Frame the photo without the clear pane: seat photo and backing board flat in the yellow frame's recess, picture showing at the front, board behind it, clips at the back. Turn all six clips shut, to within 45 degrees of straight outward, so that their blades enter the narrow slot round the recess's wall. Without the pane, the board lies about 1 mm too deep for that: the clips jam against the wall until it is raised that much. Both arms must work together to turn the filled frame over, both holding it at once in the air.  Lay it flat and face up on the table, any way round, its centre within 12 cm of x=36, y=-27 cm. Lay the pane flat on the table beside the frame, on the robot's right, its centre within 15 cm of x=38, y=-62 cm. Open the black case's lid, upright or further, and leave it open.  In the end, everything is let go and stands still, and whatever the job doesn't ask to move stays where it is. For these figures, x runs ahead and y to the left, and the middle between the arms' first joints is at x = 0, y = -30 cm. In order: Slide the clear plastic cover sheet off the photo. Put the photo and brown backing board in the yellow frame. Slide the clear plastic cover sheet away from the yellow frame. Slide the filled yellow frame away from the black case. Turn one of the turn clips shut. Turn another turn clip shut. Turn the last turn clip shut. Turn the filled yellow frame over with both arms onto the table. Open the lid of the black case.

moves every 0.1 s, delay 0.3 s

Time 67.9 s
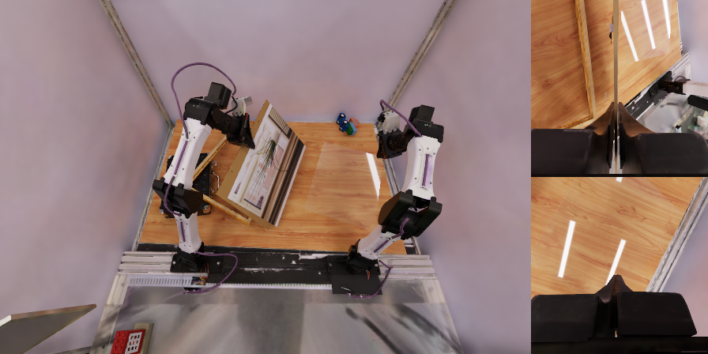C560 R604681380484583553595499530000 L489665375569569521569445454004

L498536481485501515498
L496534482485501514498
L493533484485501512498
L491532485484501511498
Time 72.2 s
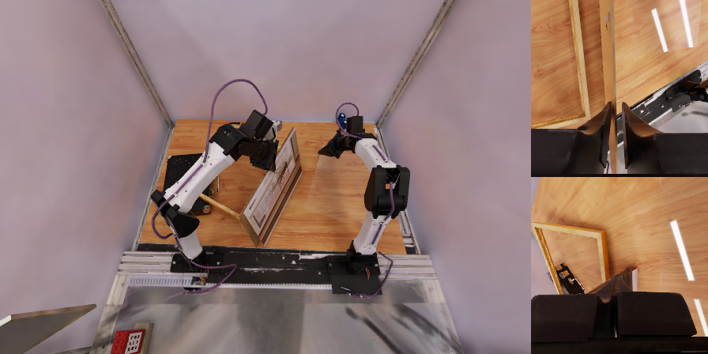C560 R558709406461576551565562456000 L505672356553579532579469447014

R496502507500504504500 L514502519524487502500
R497505504499502503500 L514500519524487501500
R498506503 L515498519525488501500
R500507501 L515498518525488500500
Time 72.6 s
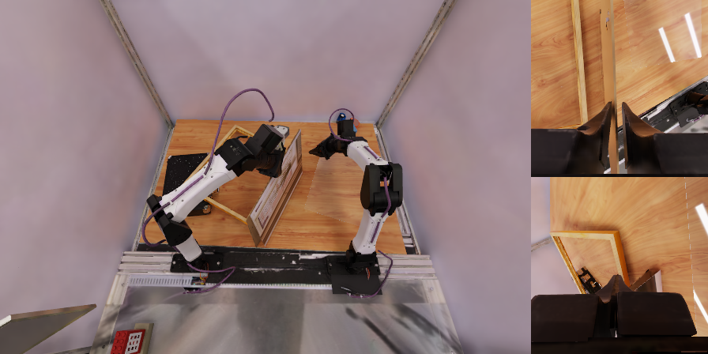C560 R549712409456573552548568444000 L510673353551572547581479445014

R499507500 L514497517525488500500
R499506499 L509497519520488500500
R499503499 L503496521515489500500
L498496523511489501500
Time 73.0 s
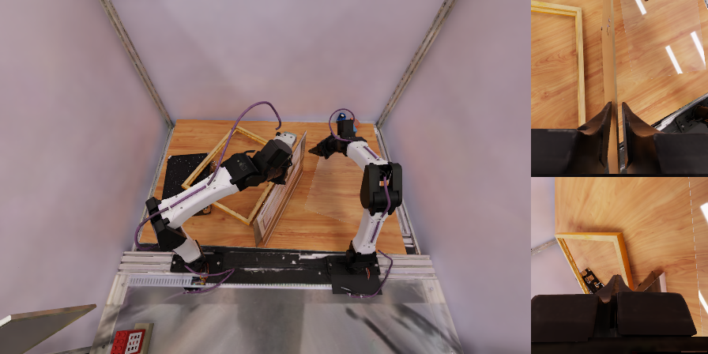C560 R548712411456572553545569443000 L515673352551564558581487443014

L496499521509490502500
L495502519508491503500
L496503518507491503500
L496504516506492503500
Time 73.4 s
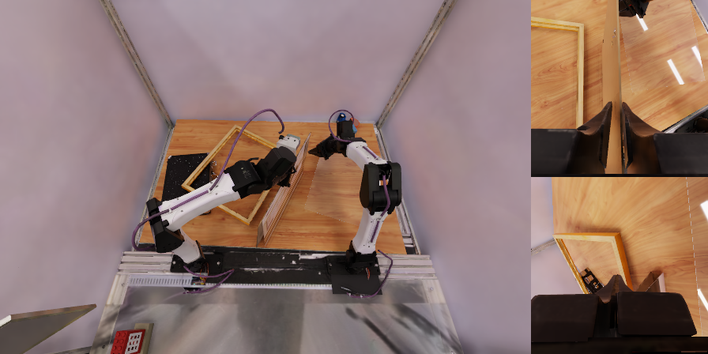C560 R548714410455573552545569443000 L518672352551556566582491444014

L496504513505494503500
L497506509503495504500
L498507506501497504500
L499506503500498503500
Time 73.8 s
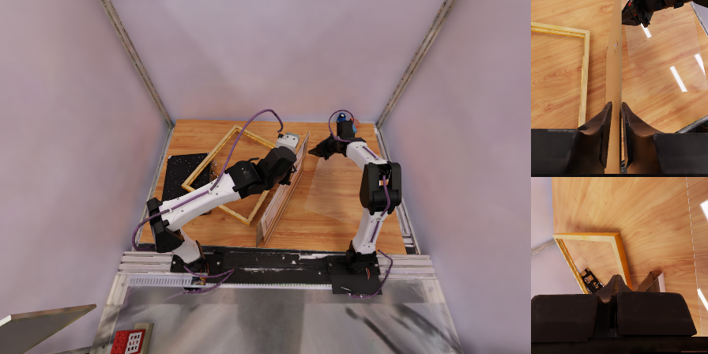C560 R548714410455573552545569443000 L518671355548552570585493447014

L500504501
hold
hold
hold
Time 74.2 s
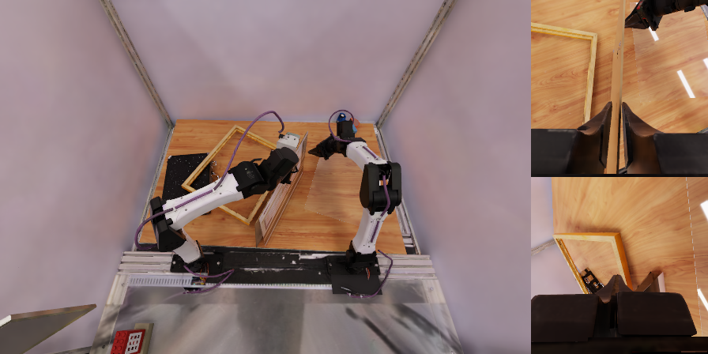C560 R548714410455573552545568443000 L517673358544552573587497450014

hold
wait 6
L500498499
L500498499
L501498499
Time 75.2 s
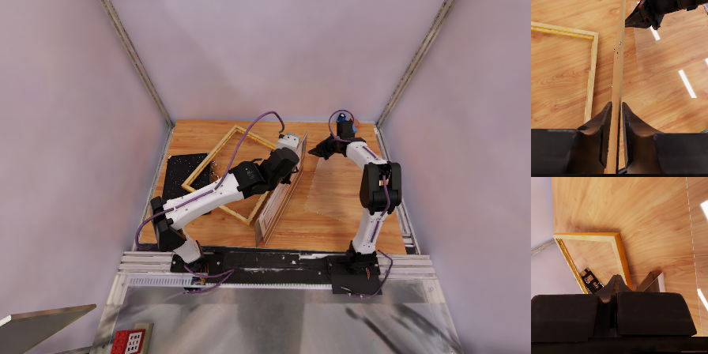C560 R548714410455573552545568443000 L517673358543552573587498450014

L501497500
R491508499500494500500 L498497498
R482515499500488500500 L496498497
R474523498500483500500 L493499495500501499500
R467527499500479500500 L490499494
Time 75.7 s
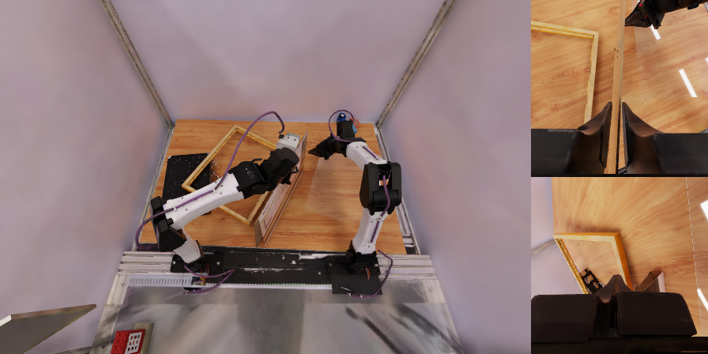C560 R548714410455573552545569443000 L517673357543553573587498450014

R464526501502483500500 L488499493500501500500
R467521503504489500500 L487501492
R474515504504494501500 L489504494
R482507502505497501500 L489508493500502502500
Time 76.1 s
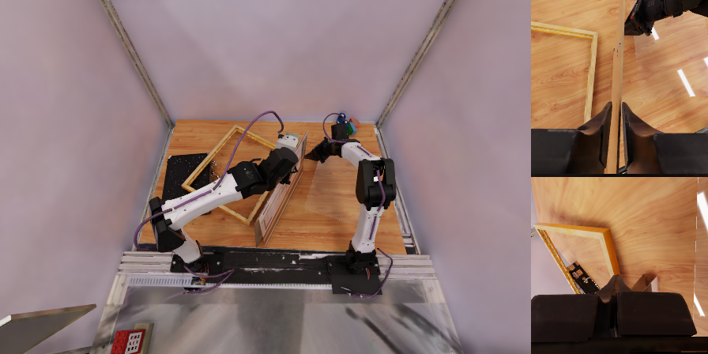C560 R542722409449574543552567447000 L516672357544552573586497450014

R488505496503499501500 L488509493500502503500
R491504492 L490508494
R490499491 L493504496
R490491494504501500500 L495504497
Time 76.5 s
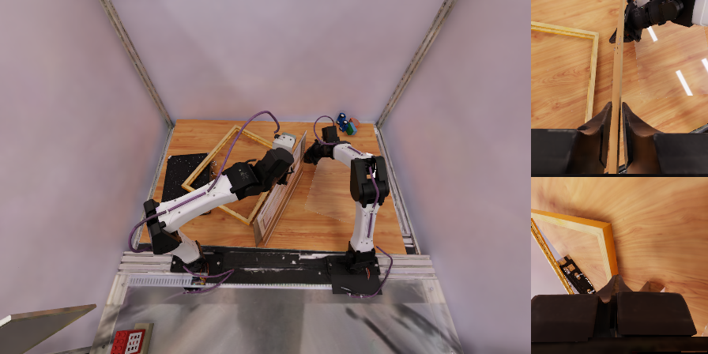C560 R535727408446574541556568452000 L514672356545552573586496450014

R491486496505501500500 L496506497
R493482501506501500500 L496506498
R494481503506502500500 L496506498
R495484502506502500500 L497504498
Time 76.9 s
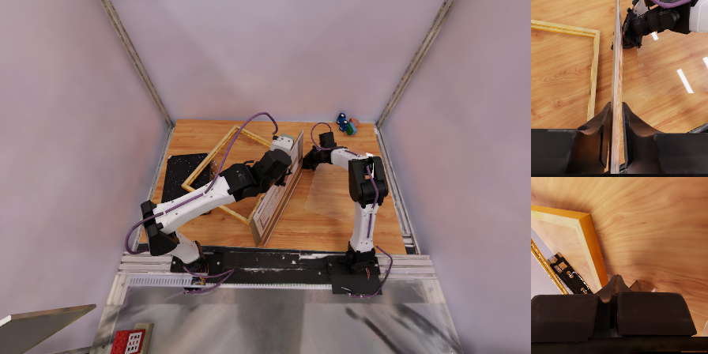C560 R533732403445575537557566450000 L513671355545552573586497449014

R496487501504502500500
R496487500504502500500
R494487499504502500500 L502498501
R494487499504501500500 L502498501
